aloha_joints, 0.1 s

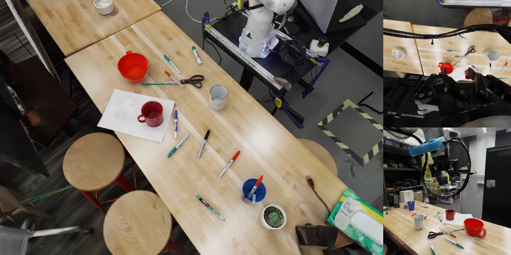R joints -10 -53 -15 -144 -11 109 -20, 314 -174 386, 28 -8 -96, 1 100 -8, 66. Camera 886 531 962, -30 -34 -89, -75 66 0
[-0.167, -0.917, -0.264, -2.515, -0.189, 1.908, -0.341, 0.75]

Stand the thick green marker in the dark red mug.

[-0.069, -0.783, -0.291, -2.569, -0.237, 1.874, -0.540, 0.52]
